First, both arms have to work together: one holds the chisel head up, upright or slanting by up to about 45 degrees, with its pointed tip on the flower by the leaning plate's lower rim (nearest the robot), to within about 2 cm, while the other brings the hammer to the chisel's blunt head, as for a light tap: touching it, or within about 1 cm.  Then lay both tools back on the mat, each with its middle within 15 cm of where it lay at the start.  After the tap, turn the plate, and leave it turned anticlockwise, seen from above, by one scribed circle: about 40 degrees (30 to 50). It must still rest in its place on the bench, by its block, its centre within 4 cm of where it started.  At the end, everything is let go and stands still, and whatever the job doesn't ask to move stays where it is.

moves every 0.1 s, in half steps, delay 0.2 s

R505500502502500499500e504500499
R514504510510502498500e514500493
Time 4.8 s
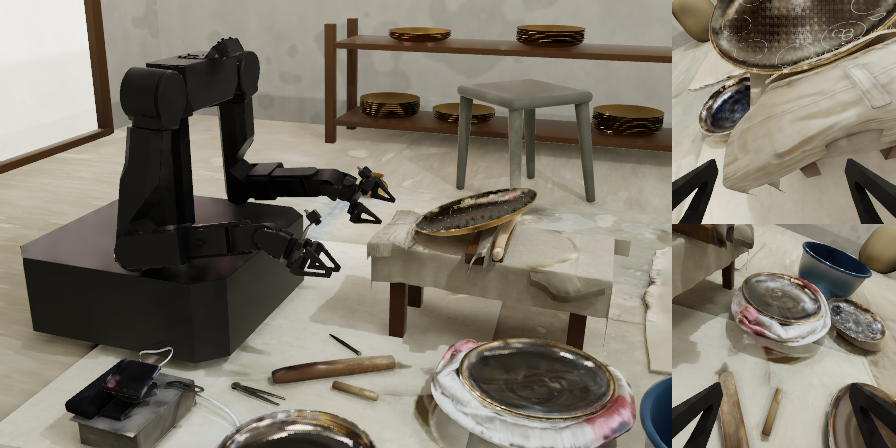C520 R500672635588537471480472406099e381667654 L537673743588538471457533416100e433666803

R531506521519502499500e532498482
R550512537526500501500e553496470
R559522544532502505500e567492461
R558536549535502515500e575488455
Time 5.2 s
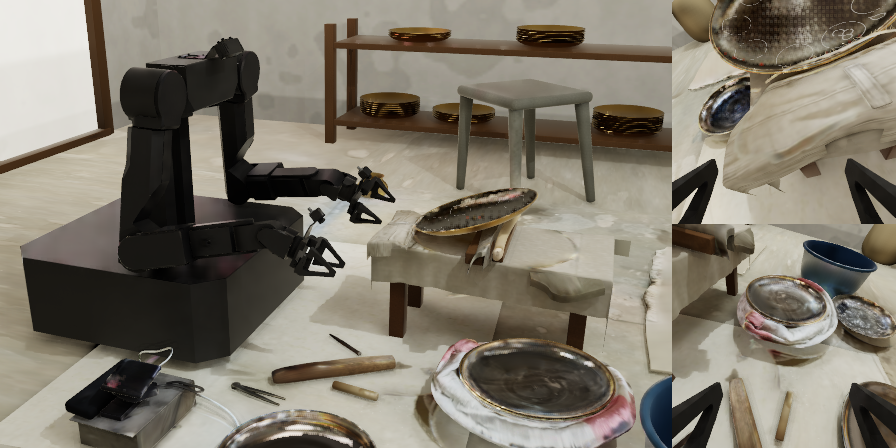C520 R504672638588538473478483404099e385667652 L537673743588538471457533416100e433666803

R555550558537502520500e583482453
R547562559536504529500e588476451
R533578560533502539500e590468450
R515586552531506544500e591462452
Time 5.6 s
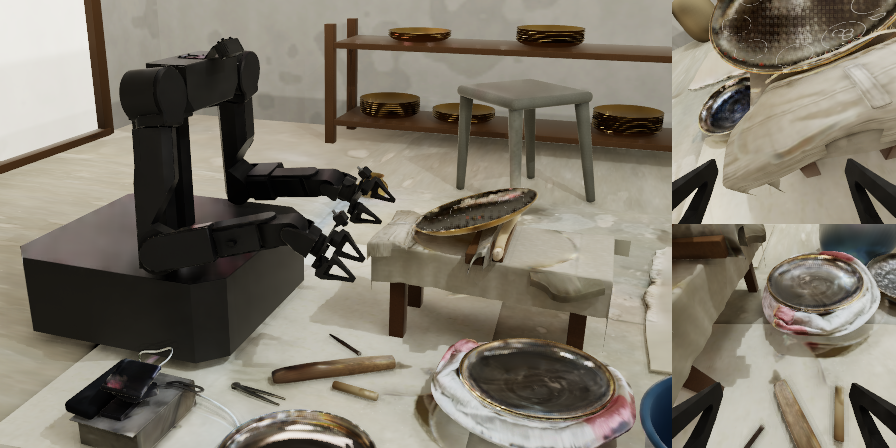C520 R515678649584552483474510404099e400664645 L537673743588538471457533416100e433666803

R495592538524508553500e589456452
R477592523517510558500e584452456
R462584506511514558500e579448460
R449576489504518556500e570448464
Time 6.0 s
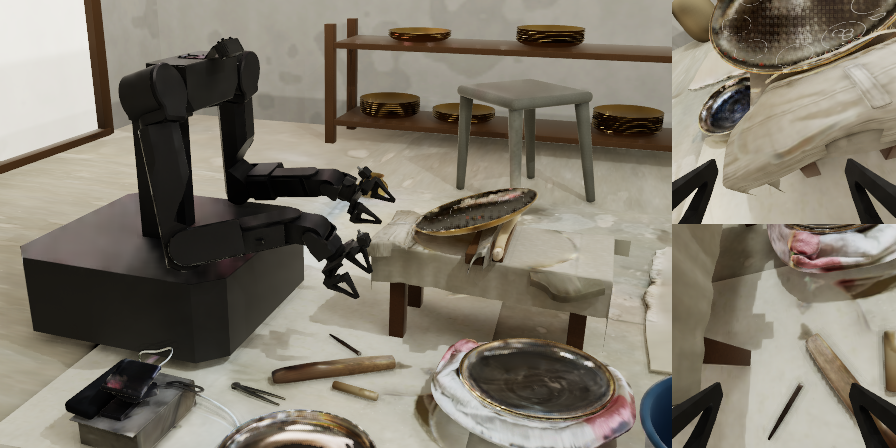C520 R517694661561579496463524410099e418657636 L537673743588538471457533416100e433666803

R441564473500518553500e560450467
R442548464496518548500e549454471
R450534457493518539500e540460477
R462524465493514528500e530468483
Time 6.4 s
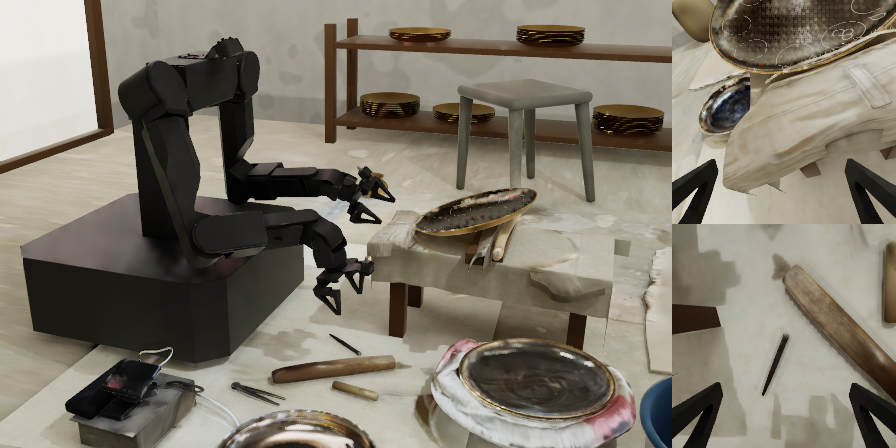C520 R507707662527596498445514418099e431648631 L537673743588538471457533416100e433666803

R473514472494508519500e515482488
R484510480497504510500e504492492
R492506484
R493506486
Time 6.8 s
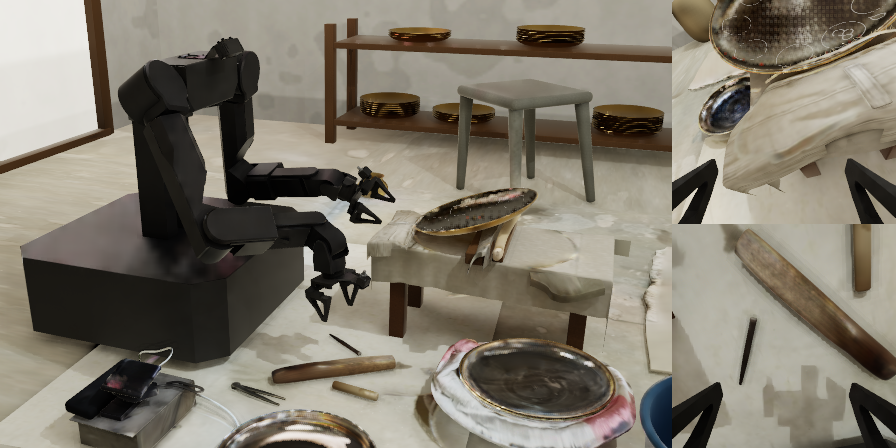C520 R501710658510599495438503422099e437643628 L537673743588538471457533416100e433666803

R493504486
R493504488
R493504488
R496502489
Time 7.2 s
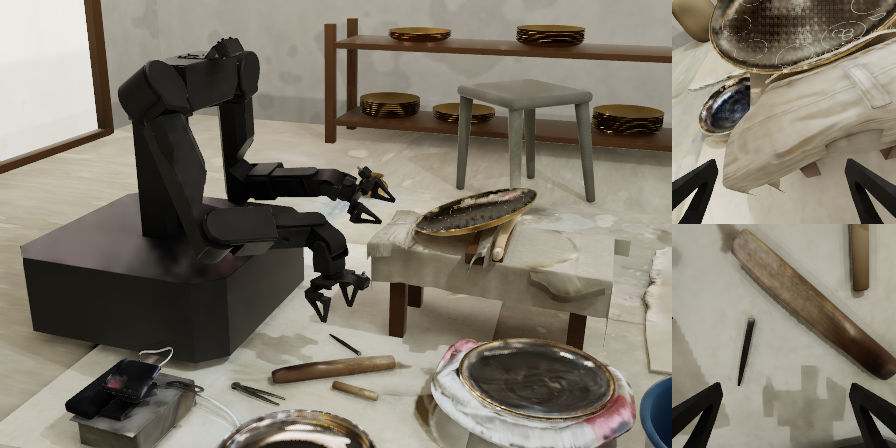C520 R501711658510599495437502422099e437643628 L537673743588538471457533416100e433666803

R498502494
hold
hold
hold
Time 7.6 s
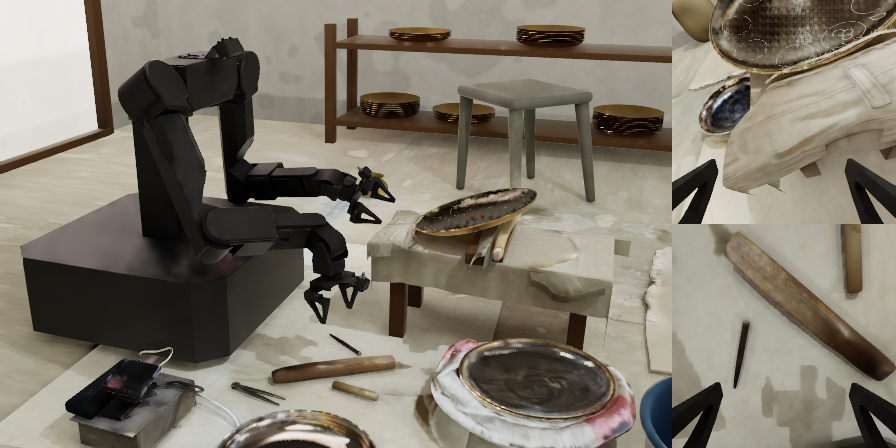C520 R501711656509599494437501422099e437643628 L537673743588538471457533416100e433666803

R507514508497506499493
R517528517497510497493
R534558545496520495474
R545580571498528494478
R535600579499528498470
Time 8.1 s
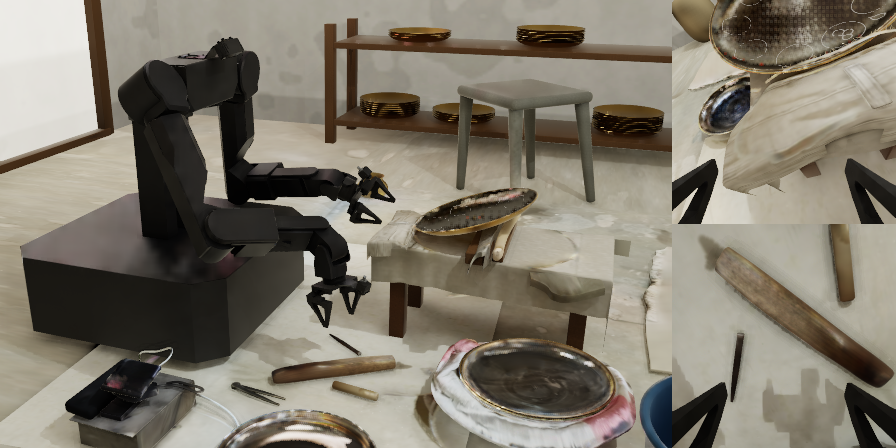C520 R504714654512599488432499426087e438644632 L537673743588538471457533416100e433666803

R525602563498528501484
R505590532499522504485
R488580519503514508495
R488552507502506506500
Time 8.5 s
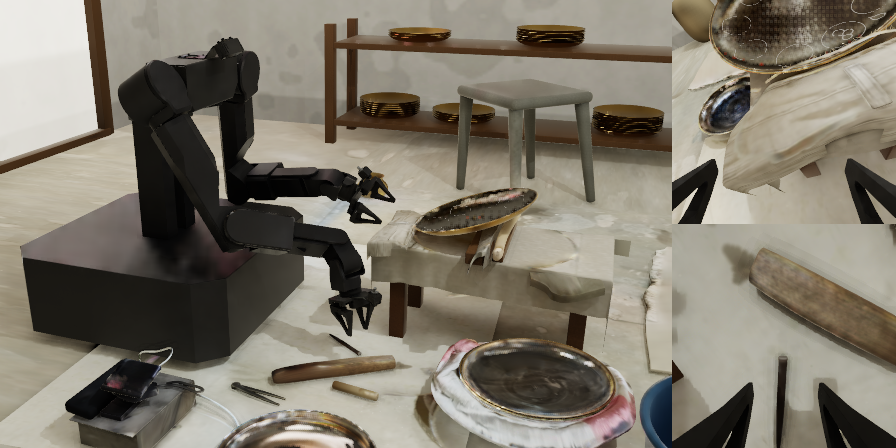C520 R514729666516597483422502438049e445651653 L537673743588538471457533416100e433666803

R488532502502504506500
R504508511
R512496521
R513494523
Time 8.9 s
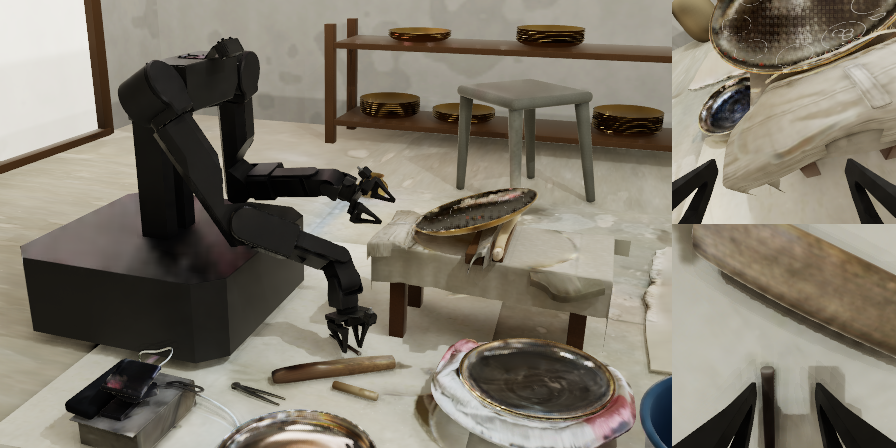C520 R511739665512598481419498441045e447652659 L537673743588538471457533416100e433666803

R509496520
R507498519
R506498517
R503498509
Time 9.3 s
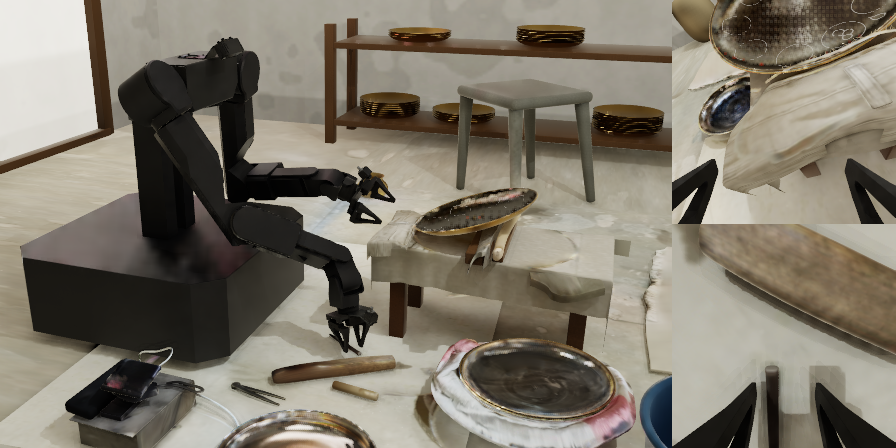C520 R512739666512598482419499441045e448652660 L537673743588538471457533416100e433666803

hold
hold
hold
R501506502500500500483
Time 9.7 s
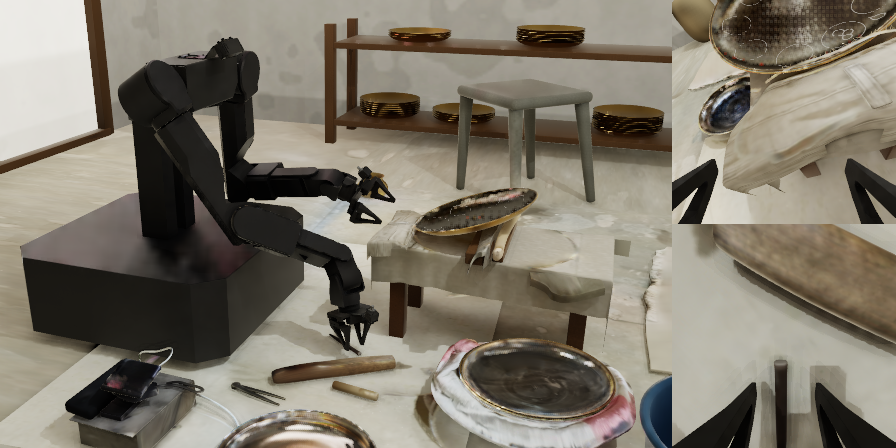C520 R512739667513598483419500441045e448652661 L537673743588538471457533416100e433666803

R501510504500502500483
R498512505500502500491
R498512507
R496514506
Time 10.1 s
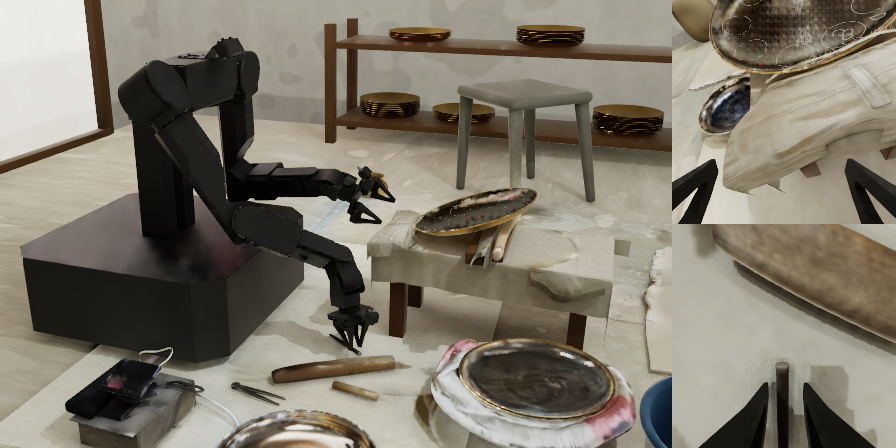C520 R513740668513598483419501442027e448651661 L537673743588538471457533416100e433666803

R495516504
R496512501
R497508499
R497510499
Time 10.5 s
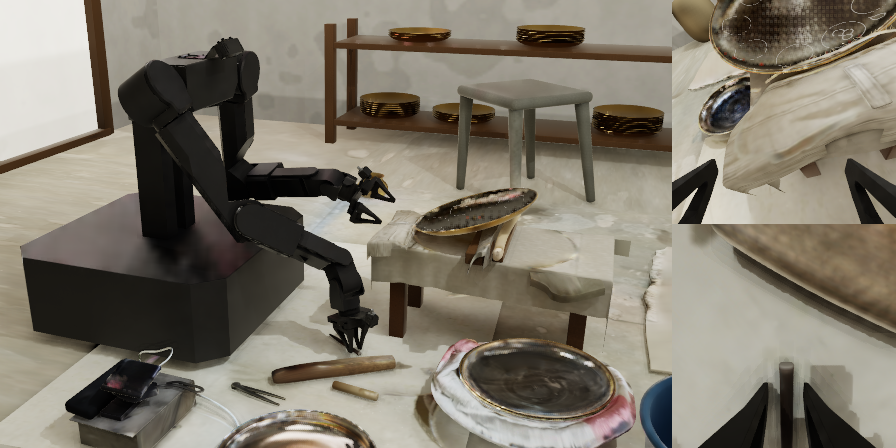C520 R513742669514598483419501442027e450651663 L537673743588538471457533416100e433666803

R498510501
R500500500
R500500500
hold
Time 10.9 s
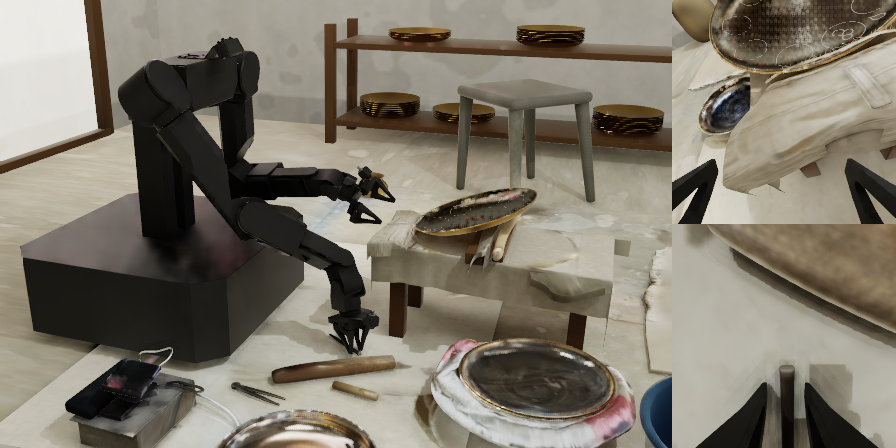C520 R513743669513598483418500442029e451650664 L537673743588538471457533416100e433666803

hold
R499500498499500498472
R499500498499500498472
R500500500500500500485
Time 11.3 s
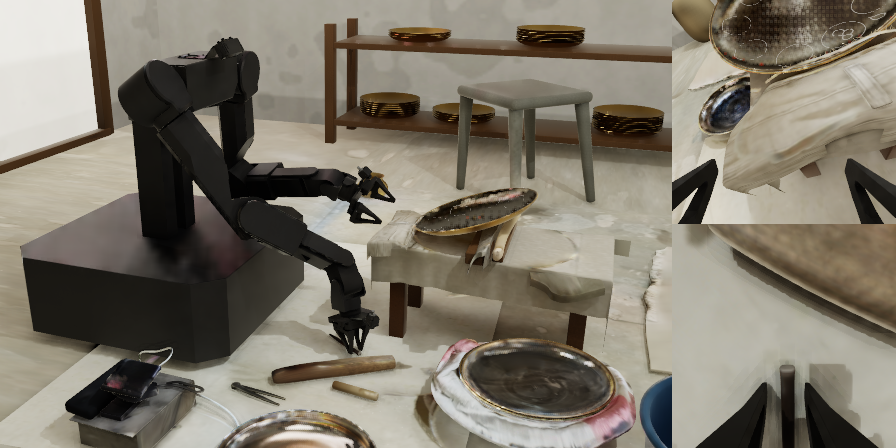C520 R513743669513598483418500442022e451650664 L537673743588538471457533416100e433666803

R497504499500500500492
R497504497498500501492
R494504496499500503492
R495502498
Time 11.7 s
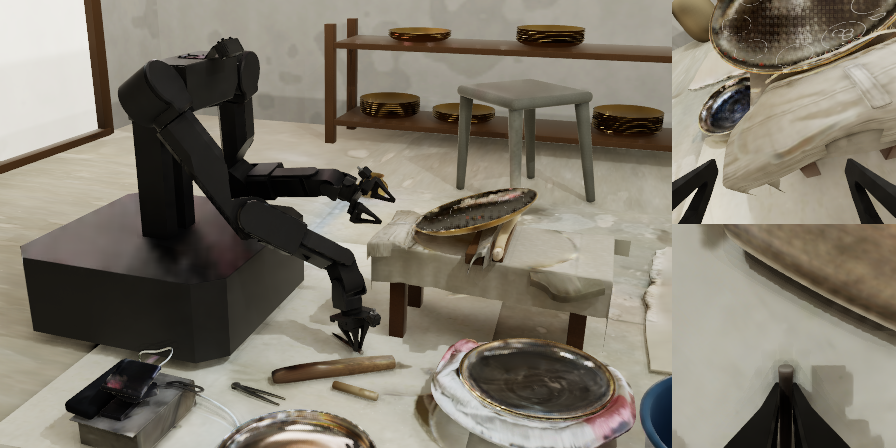C520 R514742669514598483419502442009e451650664 L537673743588538471457533416100e433666803

R497502497
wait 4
R497484499
R497468499
R511424500500496489492 L499488496497504503500
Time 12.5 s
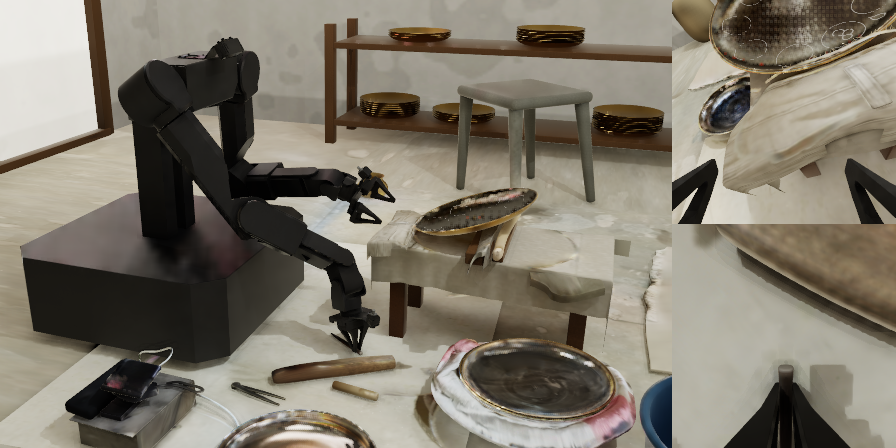C520 R513742669512598483418500443009e451650664 L537673743588538471457533416100e433666803

R515390501501492485492 L495474491496506506500
R522366503504482469492 L492444477491516510490
R528354507504472454492 L494418466484524514490
R516352509507468449492 L504410464485526512487
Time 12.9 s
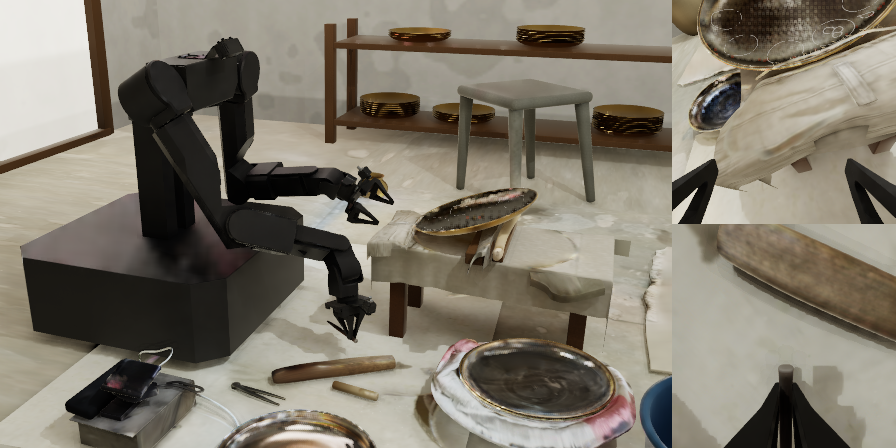C520 R511730667513598482418500442009e444653656 L535673740583544465451527417097e434666803

R503352509506464447492 L503424456484526514493
R500352506505464445492 L498448448485526518489
R503354509506466447492 L497460446483528519493
R504362511506470451492 L498468443484528521489
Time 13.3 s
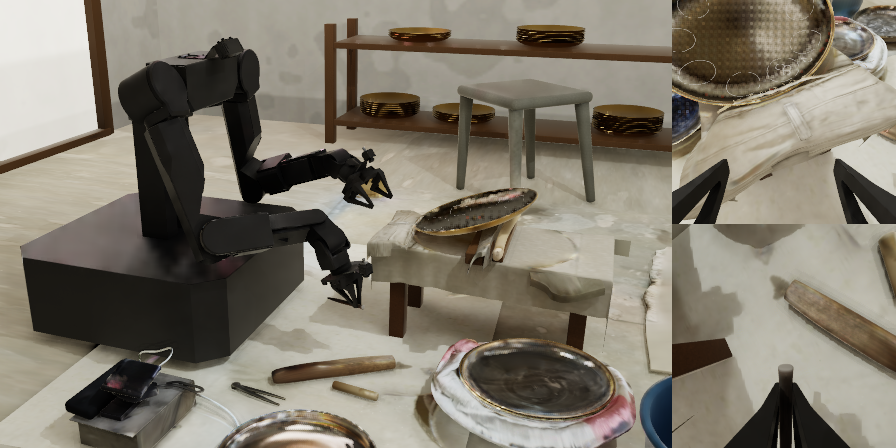C520 R514706666543589489434523429009e431654640 L532661729566550444433507426080e444664804

R507364508506472451492 L501480444487526522493
R512366509506472451492 L497484439487528524489
R512374510504474454492 L494484436486530524494
R520378520505474456492 L495482434484530525490
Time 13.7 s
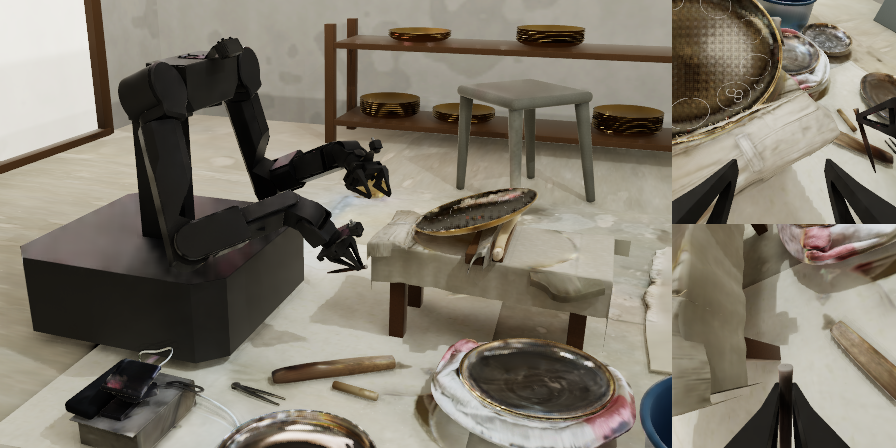C520 R516681667571570504462543418009e420652628 L530654717545550426420486442066e455663800

R527380526505472456492 L495484434484528527493
R538382533505474456492 L493484428484528527489
R548382533503476456492 L489482423482530526493
R554394536503480461492 L490486431485526523492
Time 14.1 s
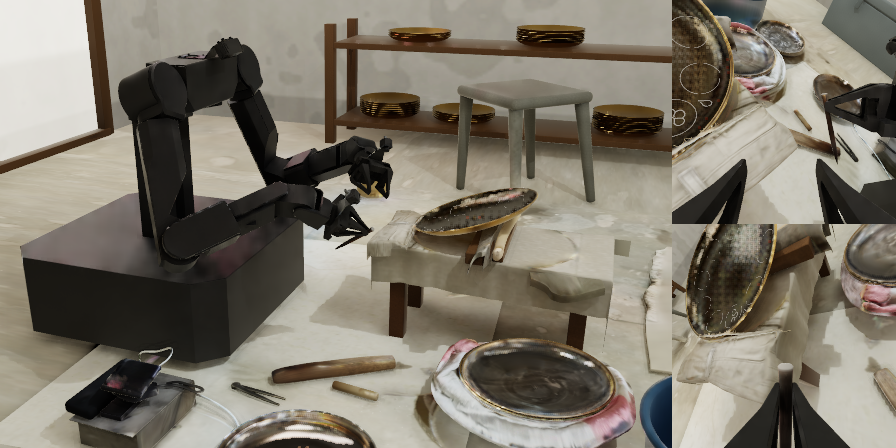C520 R520660673586546522493553415009e417649623 L528649706519546414414465462052e465660795

R553416534503484467492 L494492443489520521500
R539448530503488480492 L493494458491514516500e532484484
R527466520504492488492 L497498469495510510500e528484496
R514480510502496493492 L497502486501506504500
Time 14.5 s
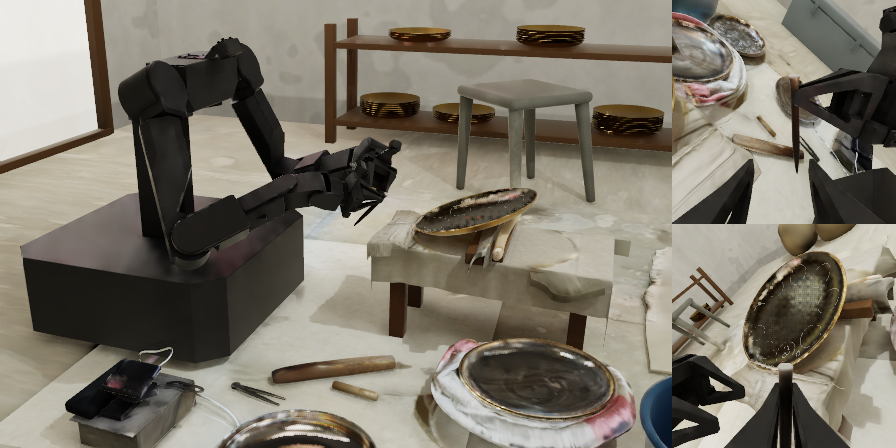C520 R529642680591524535519552417009e422646622 L526646695498538407416450481042e472658787

R508488505 L507504502
R504486505 L504504505
R503486508 L504504505
R503484508 L504504505
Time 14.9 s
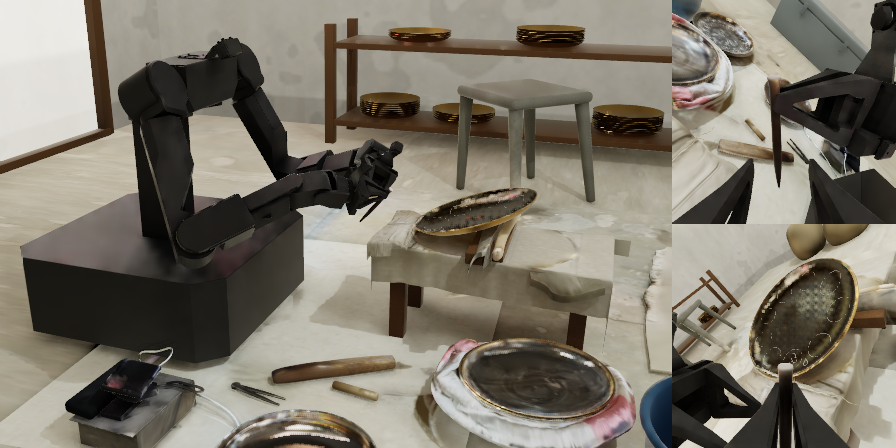C520 R531641681590521537522552417009e424646623 L524645691493536407417447485042e475657786

R502488506 L503504503
R501492504 L503502501
R501494502
R501496502
hold
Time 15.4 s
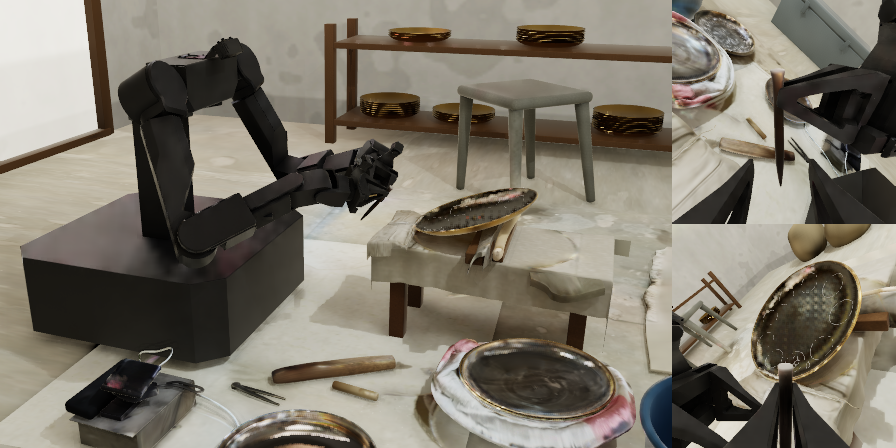C520 R532640681591520537522552418009e425646623 L525645692493537407417447485042e475657787

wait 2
L500504494
L499506485
L498510471499502498491
L495512457497502499491
L491512452498502501491
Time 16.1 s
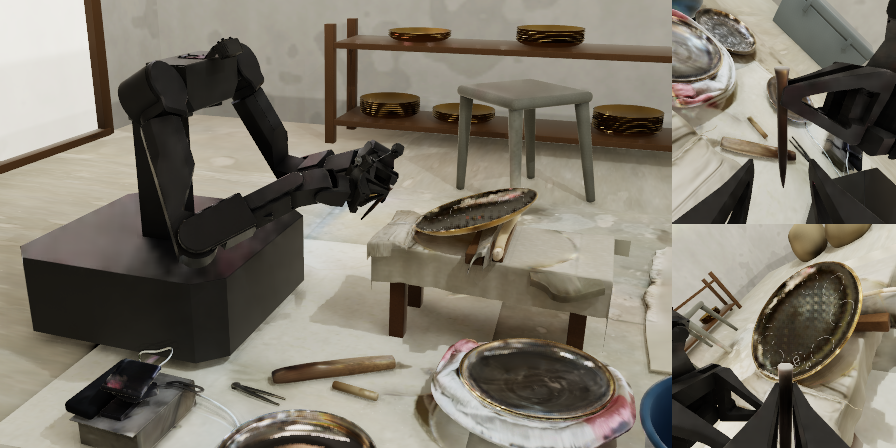C520 R532639681591520538523552418009e425646623 L525647691494538408417447484040e476657786

L485508448
L485502459494504502500
L491498469
L492498479
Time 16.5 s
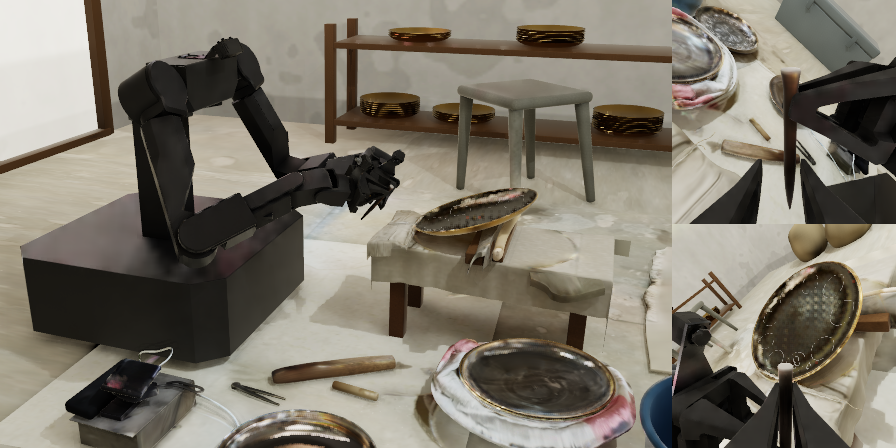C520 R532639681591520538523552418009e425646623 L525650686494539408416448483029e477657783

L491494482
L489492483496502501471
L489492483496502501471
L493494486498500501485
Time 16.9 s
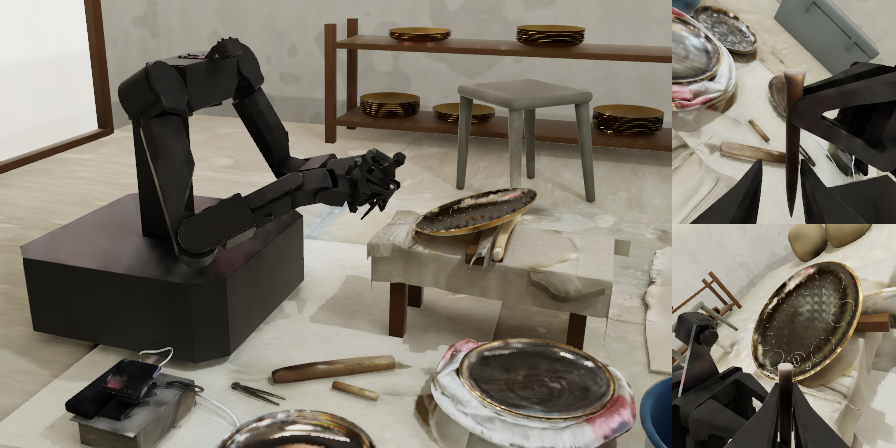C520 R532639681591520537522552418009e425646623 L525650684494538408416448484023e477657782

R496496506 L497496491498500501491
R496496506 L497496491498500501492
R496496506 L497496491498500501492
R496496506 L495498491
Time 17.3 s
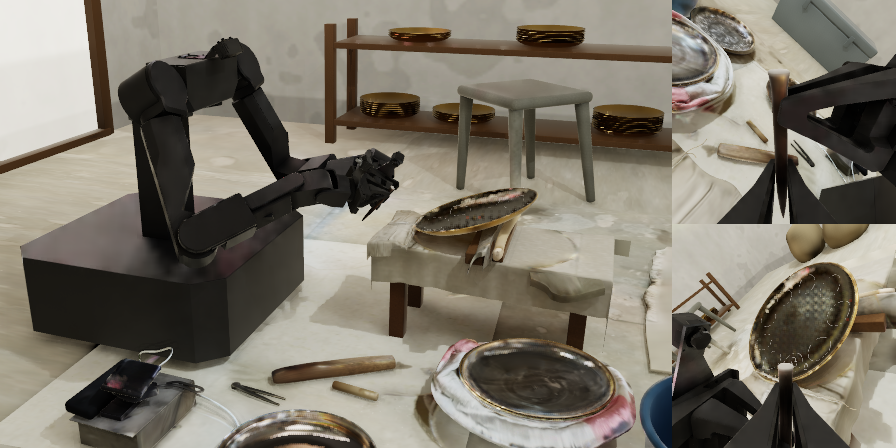C520 R532640681591520536522552417009e425646623 L525650683493538408416448485010e477657781

R496496506 L495498493
R496496506 L496498495
R496496506 L495498493
R496496506 L496498495
R496496506 L496498495
R496496506 L496498495
R496496508 L496498495
R496496508502498499528 L496498495
R496496508500498500528 L496498495
R496498506500500500523 L496498495
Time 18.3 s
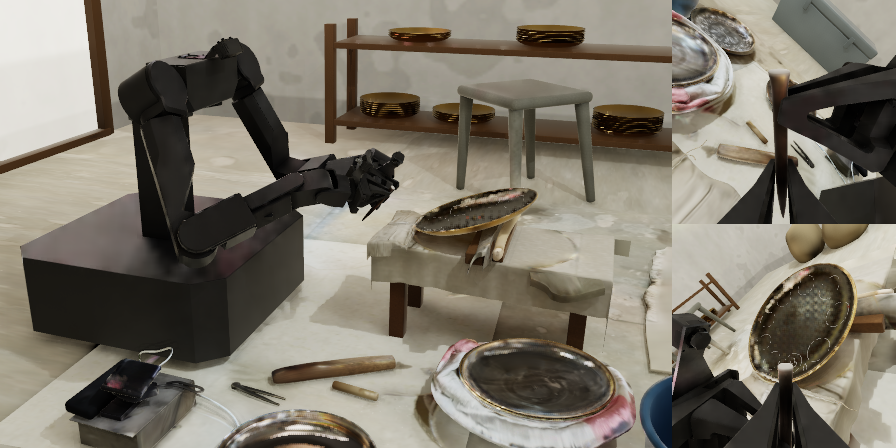C520 R532639680591520536522552417011e425646623 L525650683494538408416448485010e477657781

R501508497501502502505
R501512497 L501502504
R503512497 L501502504
R501510497 L501502504
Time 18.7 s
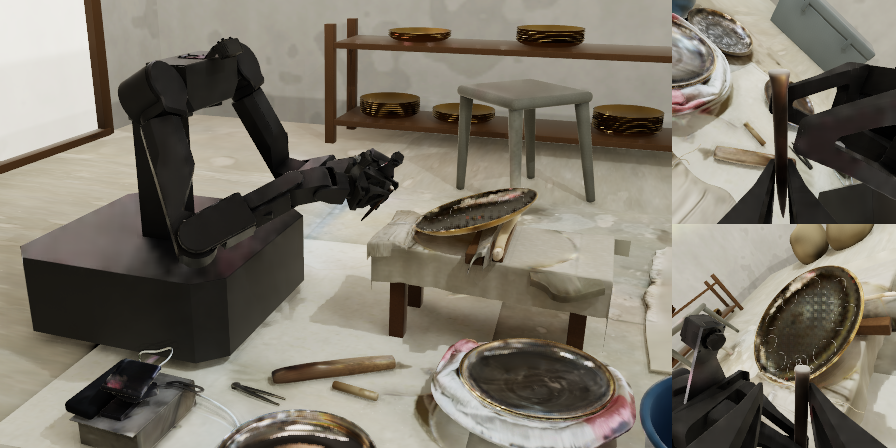C520 R532638682591518538523552418035e424646623 L524649682493537407416447485010e476657780

R481506490499500503506 L507494525501496497492
R463502481499500503506 L513486546501494496492
R434528460490498512512 L543480559503480480492
R417556437481496524509 L575484566507464466492
R430586425474494533509 L583484557506458464492
R449600436469490537505 L575482549503460463492
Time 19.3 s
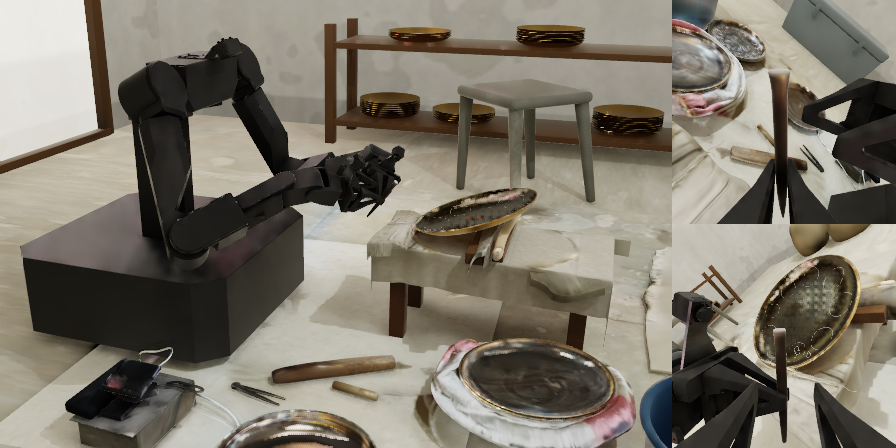C520 R524641679589525539522551417045e420645619 L530648687506539408414456476010e476657783

R460612444468488540507 L574484545503460463492
R468616431466492540505 L575486549506460464492
R470614419465494538507 L580496543505460466492
R470614424466494540505 L584504537504462464492
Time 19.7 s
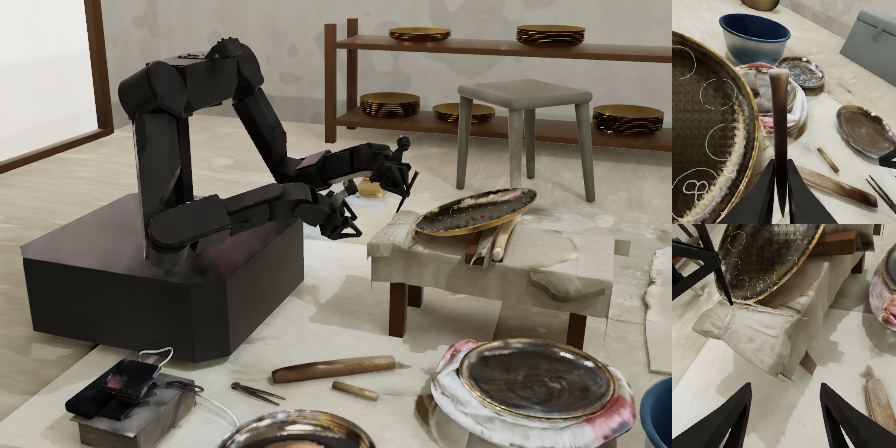C520 R513661670574555539518539410054e413638610 L547645695543536417416481449010e474658785

R466616425466494540507 L567528520503476480492
R468614424466492540505 L552550502502488495492
R466616419466494540508 L534540494
R467614416466494540506 L520522486
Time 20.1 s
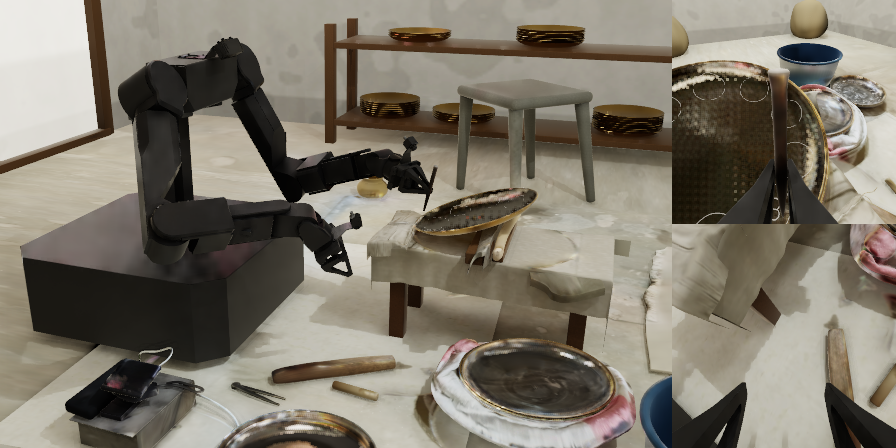C520 R507683660553580529518523404061e416633607 L562647702567526431428500430010e474658785

R469616426468494540507 L506506487
R475618437470494534500 L500500487
R487612458479496525500 L498498488
R493606464485500518500 L498498488
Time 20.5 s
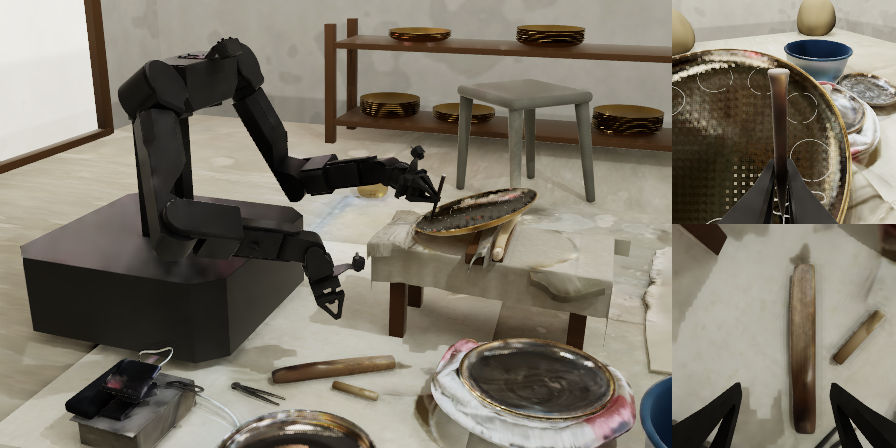C520 R500706647528595512520506402069e422631608 L566652702569526432430500429010e476657784

R500576470491502510500 L498498488
R502550476495504504500 L498496490
R501520480 L499494492
R499508485 L501496496
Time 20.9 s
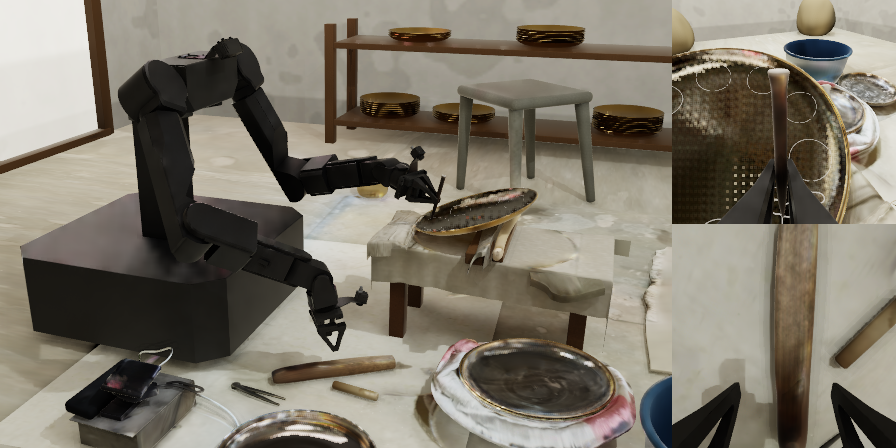C520 R498723644518598505522501403070e429635614 L566652702568526432429500429010e476657784

R499502492
R500502494
R500502494
R500502494
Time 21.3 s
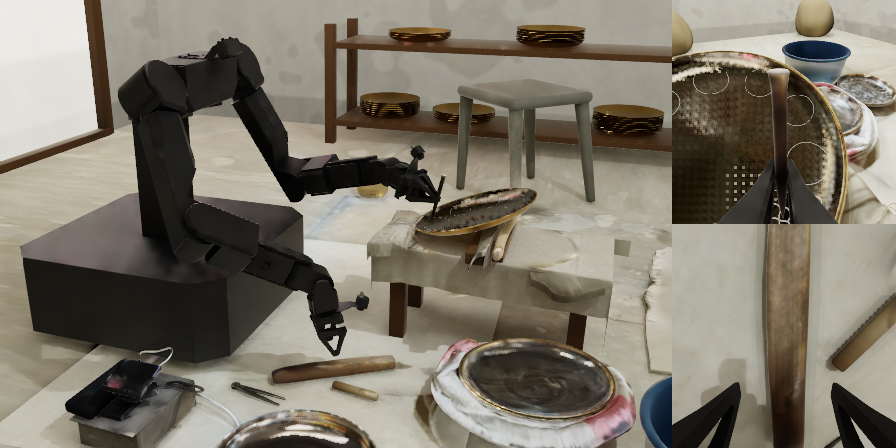C520 R499725642517598504521501402070e430635615 L566651701568526432429500430010e476657784

R501500496
hold
hold
L500506500
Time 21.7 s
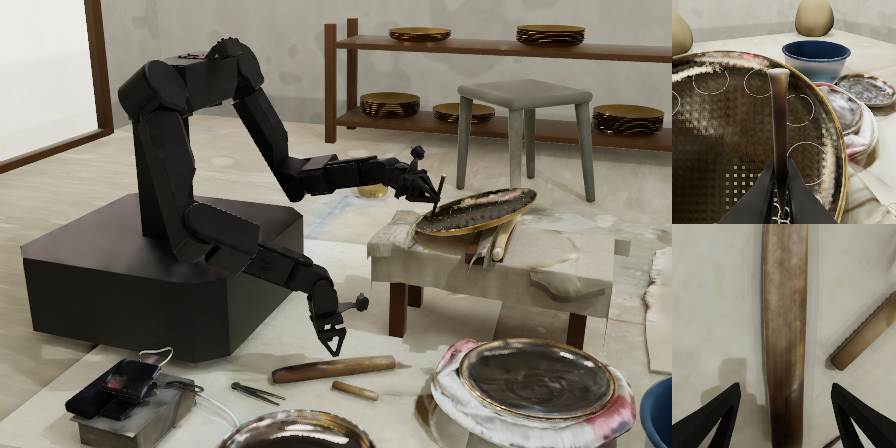C520 R498725642517598504521500402070e430635615 L566651701568526432429500430010e476657783

L502512499
L502514499
L499516498
L499514498
L497516499
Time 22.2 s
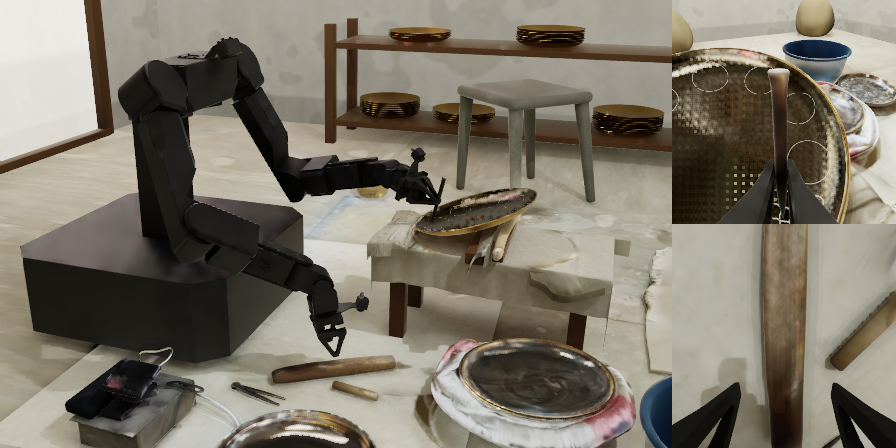C520 R498725642517598504521500402070e430635615 L566653701568526432429500429010e476657783

L497518499
L498518501
L496520499
L496520501
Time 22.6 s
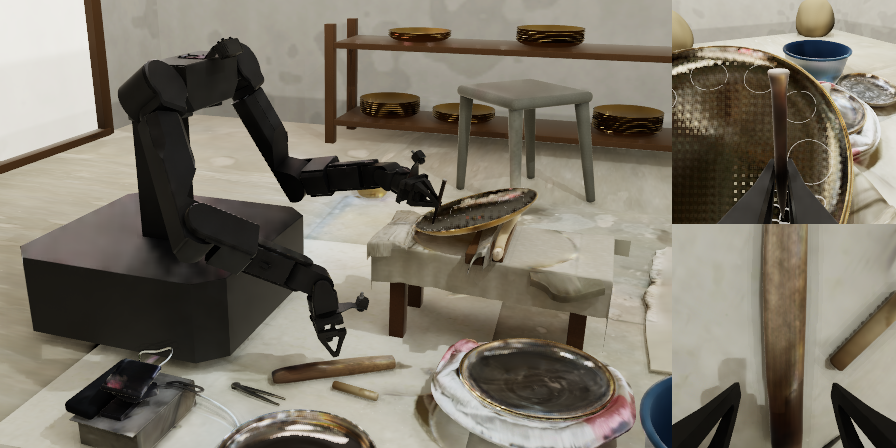C520 R498725642517598504521500402070e430635615 L567654700568525432429500429010e476657783

L494520502
L494520502
L494520502
L494522502
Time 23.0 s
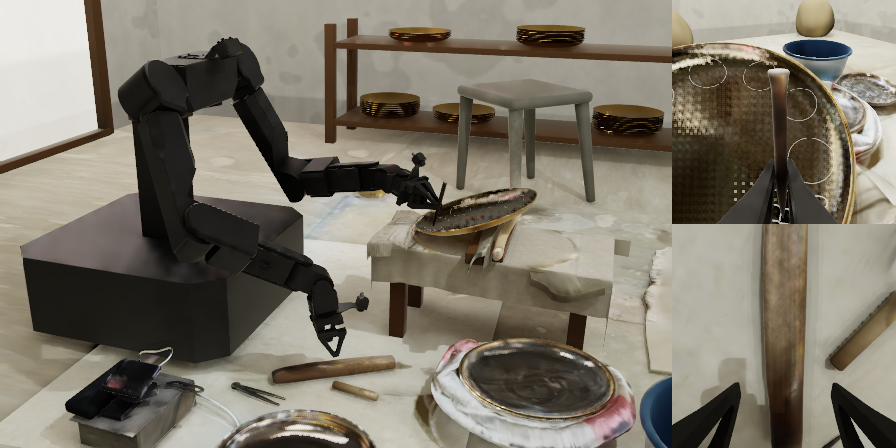C520 R498725642517598504521500402070e430635615 L567656700569525432429501429010e476657783

L494524502
L494526502
L492526503
L492526503
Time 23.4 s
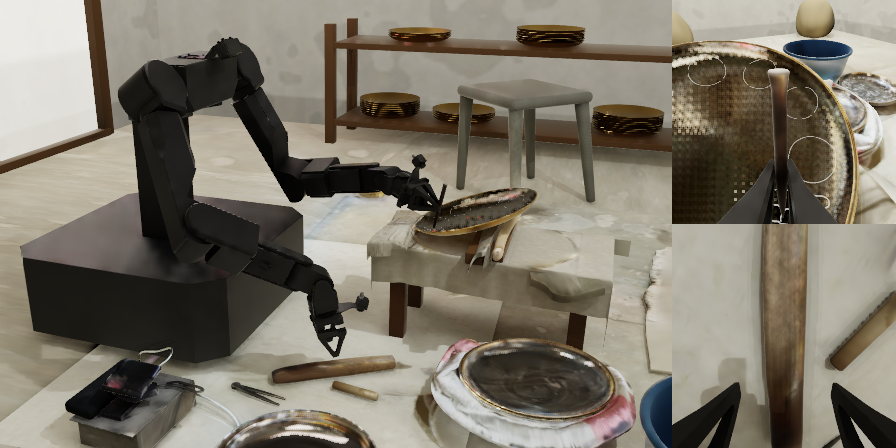C520 R498725642517598504521500402070e430635615 L567657700569524432429501429010e476657783

L492526503
L491526503
L491526503
L491526503
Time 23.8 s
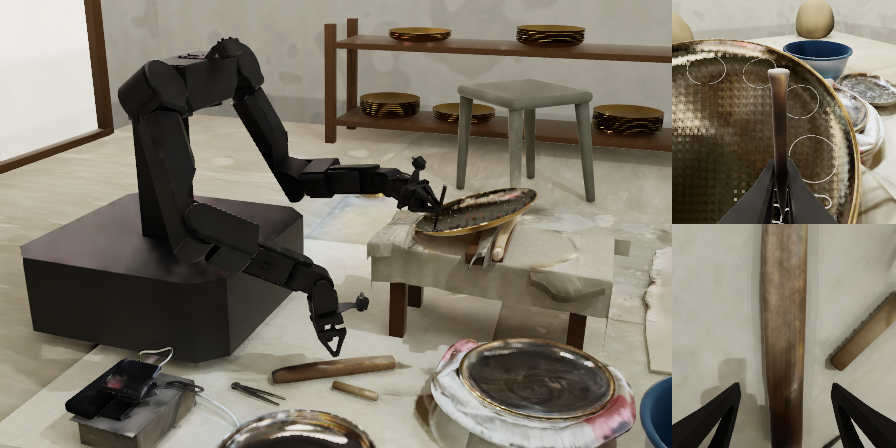C520 R498725642517598504521500402070e430635615 L568658700569524431429501429010e476657783

L491526503
L491526503
L500500500500500500492
hold
hold
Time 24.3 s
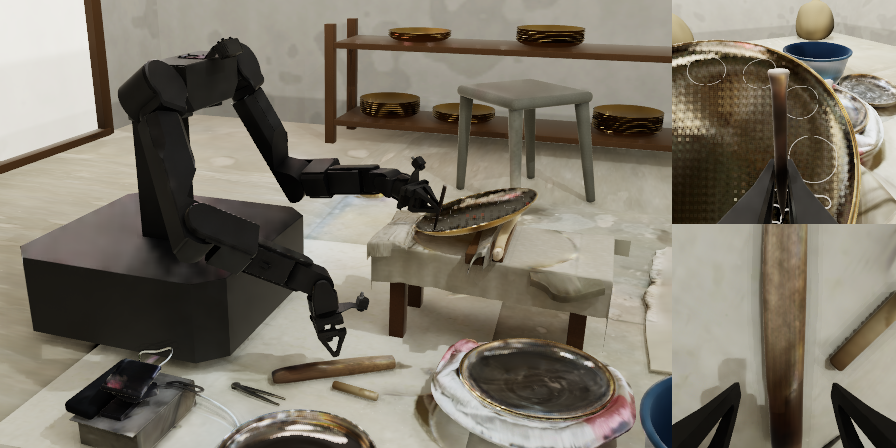C520 R498725642517598504521500402070e430635615 L567658700569523431429501429010e476657783

hold
R500520500
R498542501
R495562504499500503495
R491572510499498504495
R488566509499500504495
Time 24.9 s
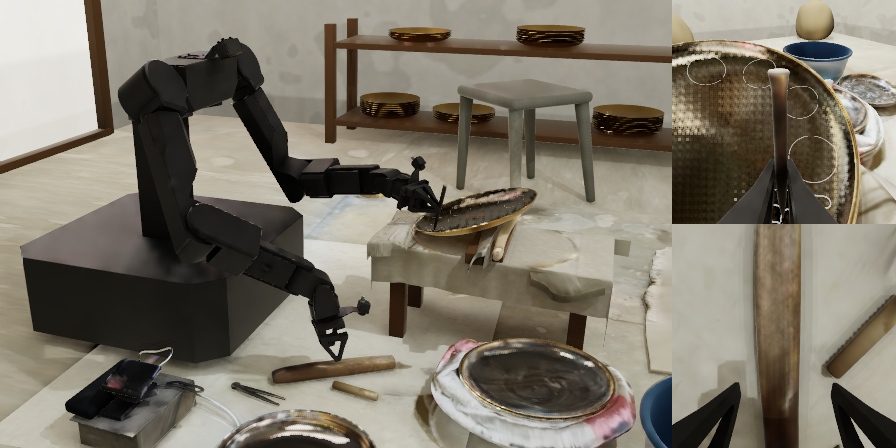C520 R500729641519598504521500402070e431636617 L567658700569523431429501429010e476657783

R484556502498502505500
R480540503
R481528507
R483518513
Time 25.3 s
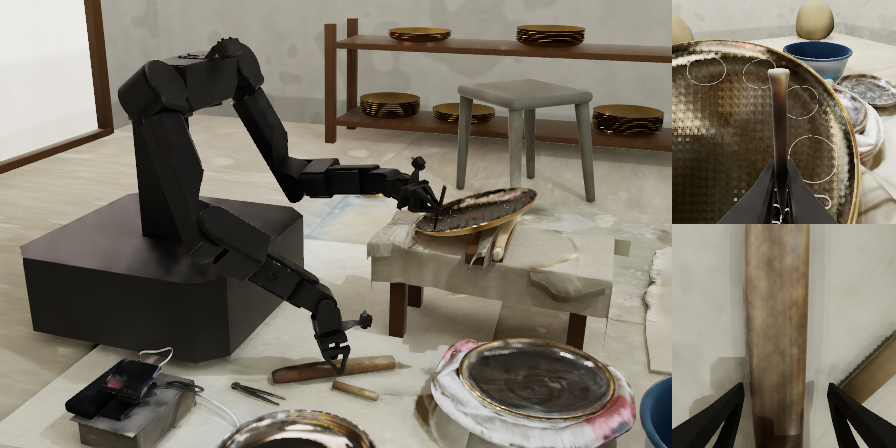C520 R501738641519598503521499402065e435639622 L567658700569523431429501429010e476657783

R486514514
R487512516501498504460
R486512514501498504460
R488512509501498502460
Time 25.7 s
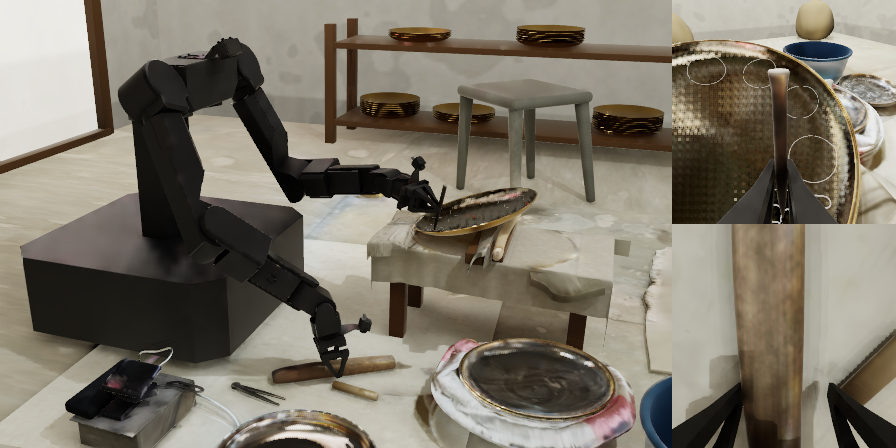C520 R501739640519598503521499402058e436640623 L567658700569523431429501429010e476657783

R487510505501500502460
R487510505501500502460
R487510505501500502460
R487510505
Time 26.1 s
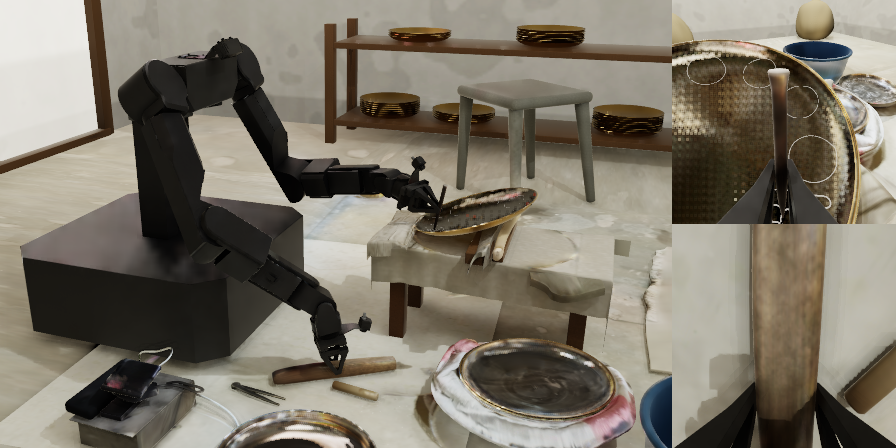C520 R501739641518598503522499402043e436640624 L567658700569523431429501429010e476657783

R487510505
R487510505
R487510505
R487510505
R487510505
R487510505
R487510505
R487492505
R487474505
R491428505
R504384499
R522352503505498490490
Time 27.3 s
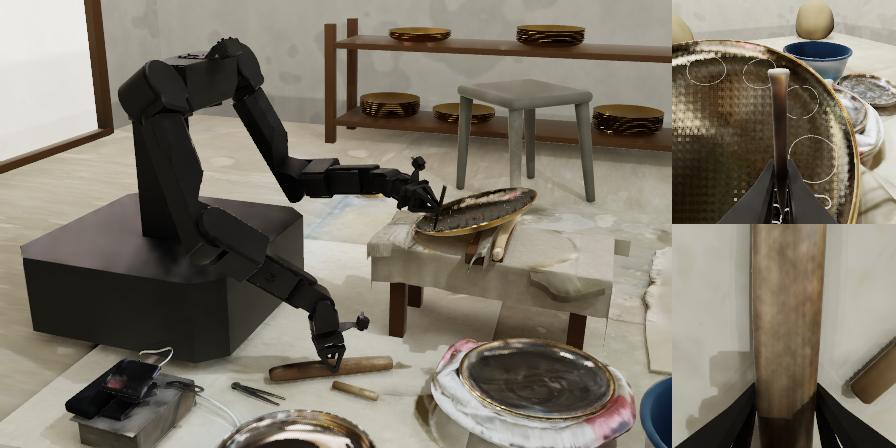C520 R497737642515599502521499402043e434639621 L567658700569523431429501429010e476657783

R538334510505500485490
R543328514506502483490
R537332514507502485490
R530336506505502485490
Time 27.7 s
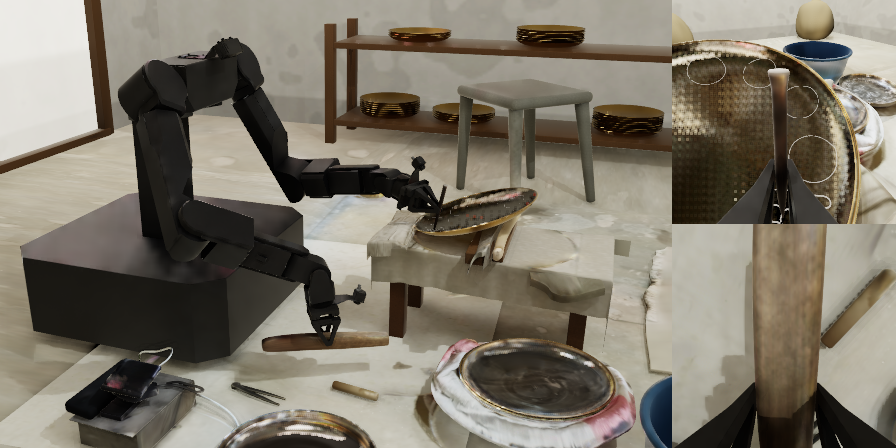C520 R496715640514599501518498402043e427632611 L567658700569523431429501429010e476657783

R530336502503504484490
R531334504503504484490
R532334507503502484490
R537338514503498484490
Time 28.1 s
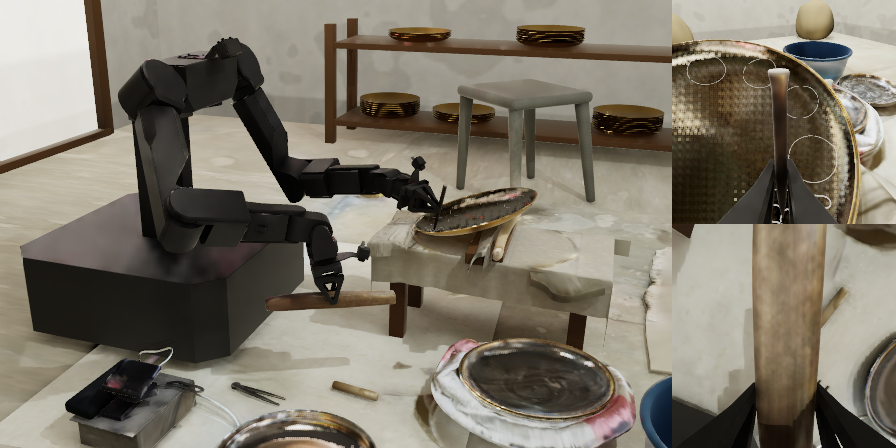C520 R499689641518598501513499401043e424622604 L567658700569523431429501429010e476657783

R543340518503496484490
R554348531502490487490e553414489
R564356547502484487490e570404498
R579372558496476489490
